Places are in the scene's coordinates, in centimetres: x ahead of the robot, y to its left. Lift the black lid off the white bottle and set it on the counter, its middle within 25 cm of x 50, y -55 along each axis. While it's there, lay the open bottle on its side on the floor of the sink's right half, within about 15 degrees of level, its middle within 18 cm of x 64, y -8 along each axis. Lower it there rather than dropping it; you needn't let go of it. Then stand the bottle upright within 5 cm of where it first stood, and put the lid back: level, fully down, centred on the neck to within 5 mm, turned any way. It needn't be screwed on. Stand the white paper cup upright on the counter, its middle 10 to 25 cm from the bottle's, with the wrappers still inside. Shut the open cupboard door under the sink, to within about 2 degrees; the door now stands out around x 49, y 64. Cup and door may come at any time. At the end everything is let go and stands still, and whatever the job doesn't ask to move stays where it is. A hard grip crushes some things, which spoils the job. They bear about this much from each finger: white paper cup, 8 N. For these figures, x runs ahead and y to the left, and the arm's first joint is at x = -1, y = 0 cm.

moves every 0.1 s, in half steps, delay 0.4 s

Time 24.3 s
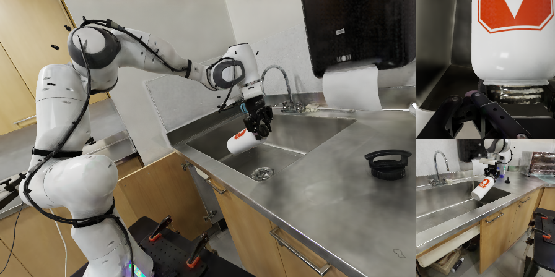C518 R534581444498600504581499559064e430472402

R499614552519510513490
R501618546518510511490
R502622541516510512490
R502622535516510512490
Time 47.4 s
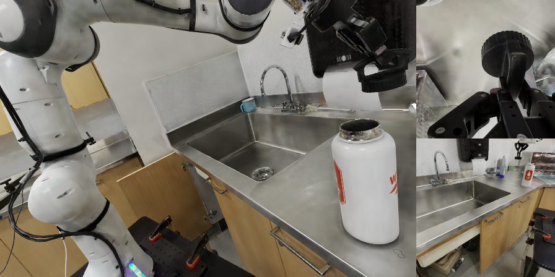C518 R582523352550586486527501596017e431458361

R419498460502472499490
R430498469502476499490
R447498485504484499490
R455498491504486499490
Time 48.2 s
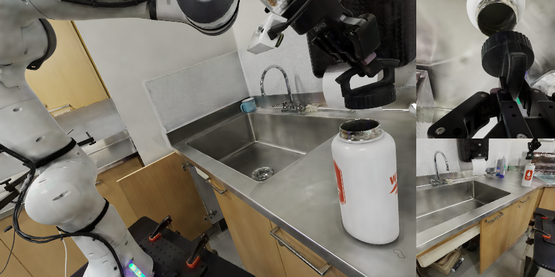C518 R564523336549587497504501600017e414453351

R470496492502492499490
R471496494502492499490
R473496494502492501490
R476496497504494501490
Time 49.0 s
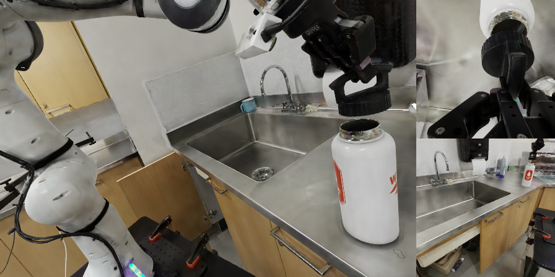C518 R559523332550587501496502600017e410453348

R486498509
R486496509
R488496508
R492498507
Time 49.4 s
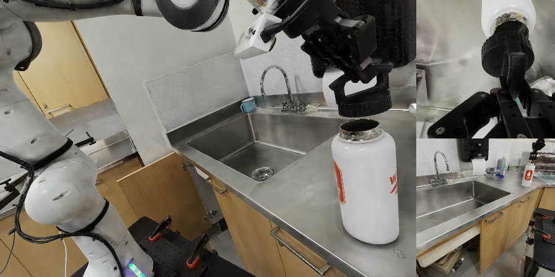C518 R558523332550587501496501600017e409453347

R495500506
R499502504
R501502502
hold
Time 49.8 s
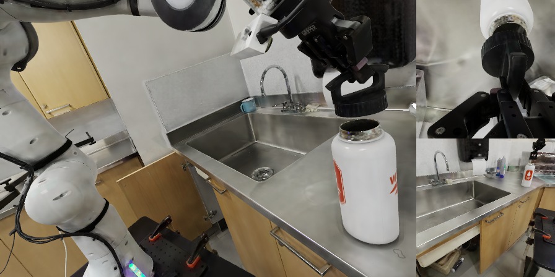C518 R557523332550586502495500600017e408453347

hold
hold
hold
hold
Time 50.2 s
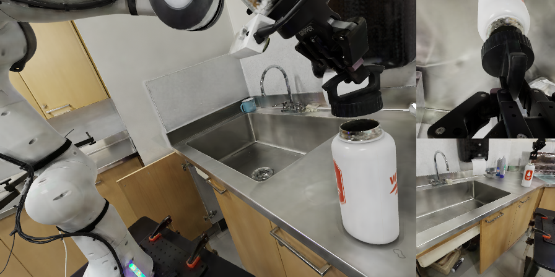C518 R556523333549587503495500600017e407453347

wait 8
R504506499
R502512501
R502516501
R503520503
R503520503
R504522505503500497490
R504520505
R504514505
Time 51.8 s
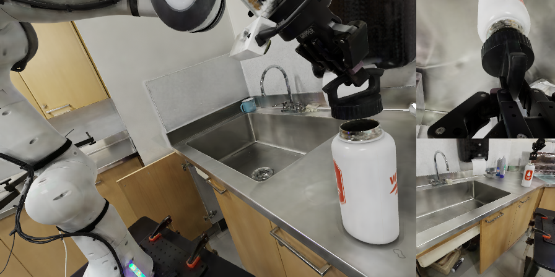C518 R556524333548587503495500600017e408453347

R505508503
R504504501
R504502501
R504508501
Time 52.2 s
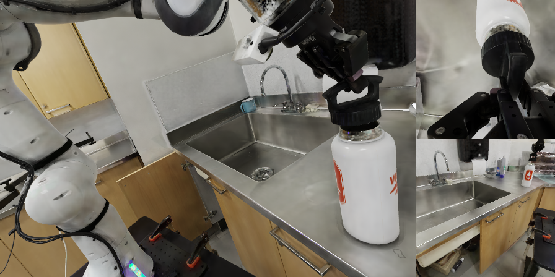C518 R556527334547588503495499600017e409453347

R504514501
R502516501
R502518501
R504518501
R504516501
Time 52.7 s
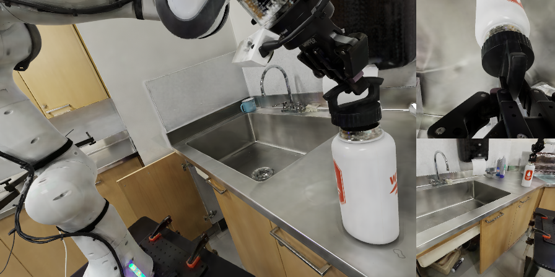C518 R556528334548588504495499600017e409453348

R502518501
R501524502
R498524501
R496530501
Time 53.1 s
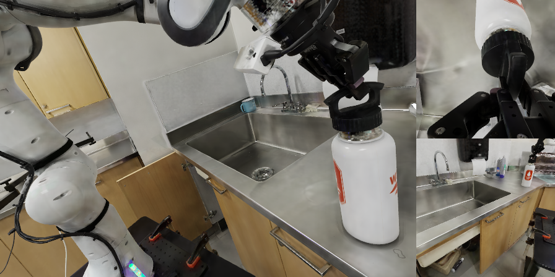C518 R557529333549587504495499600017e410453348

R498528501
R500520500
R502512499
R500508500
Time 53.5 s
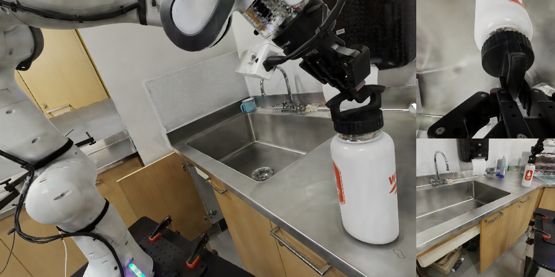C518 R557532334549587504495499600017e410453348

R500506500
R498506501
R498506501
R498506501
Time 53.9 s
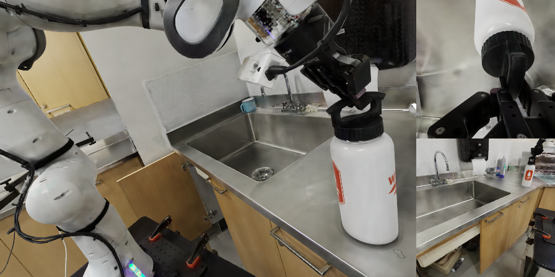C518 R557534334549587504495499600017e411453348

R498506501
R496506501
R496506501
R496506501
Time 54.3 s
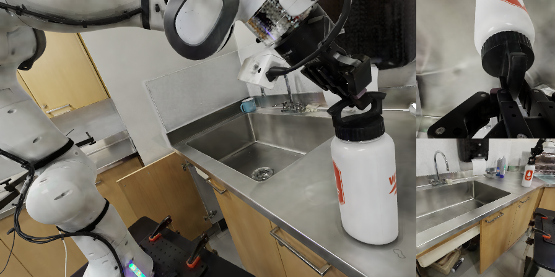C518 R557534334550587504495499600017e411453348

R496506501
R496506501
R496506501499500502528
R496506501499500502528
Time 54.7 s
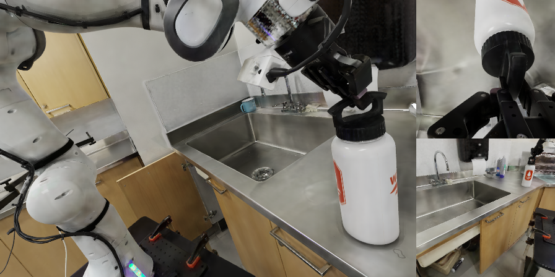C518 R557534334550586504495499600017e411453348

R496506501499500502528
R500498500500500500519
R506490498500500500511
R506488498
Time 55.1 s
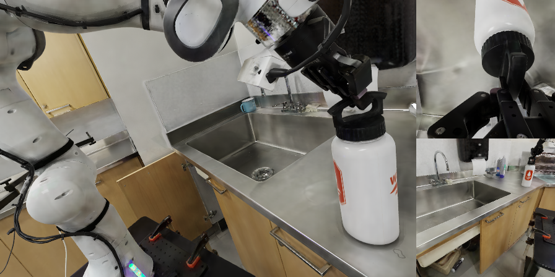C518 R557535334550587504495499600026e411453348

R506488498
R506488498
R504490499
R502496499
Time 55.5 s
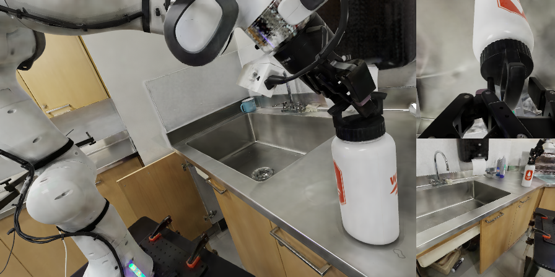C518 R556536334549587504495498600045e411453348

hold
hold
hold
R481470500
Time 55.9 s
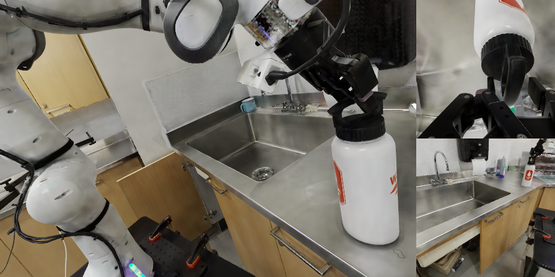C518 R557534334550587504495499600045e411453348

R466438500
R445434519494498502460
R428442537492496502460
R416462553490494503460
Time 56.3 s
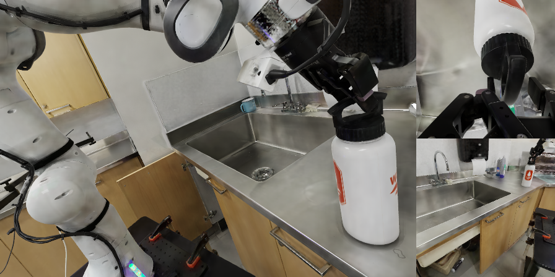C518 R557534334549587504494499600045e409453348

R413492564489492504467
R415514570489490504476
R417526571487490504486
R417532571486490502495
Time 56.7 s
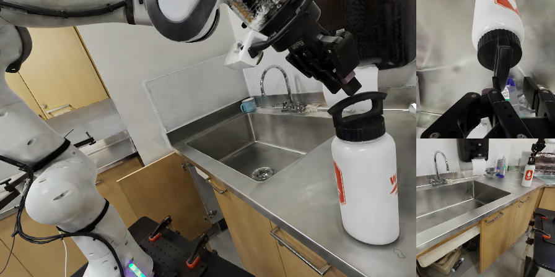C518 R551525338548588502491502600025e403453346

R419532569484490503500
R418532567484490503500
R420530566484492503500
R420528566484492503500
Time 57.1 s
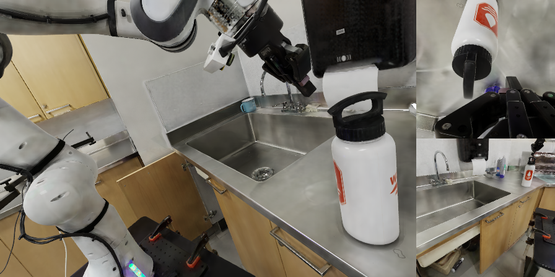C518 R541527349545589500484508598000e394453344

R421528564484492503500
R423528563484490501500
R425530561484490501500
R425530561484490501500
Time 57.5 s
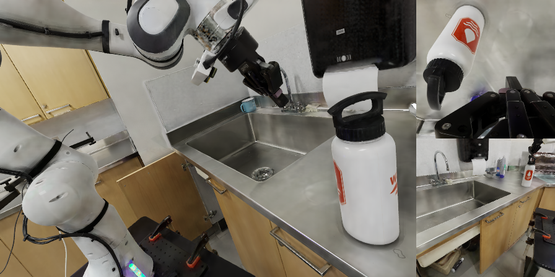C518 R532531361543590496476515596001e388454345

R425530563484492501500
R426530565484492501500
R426530567484490501500
R426530567484490501500
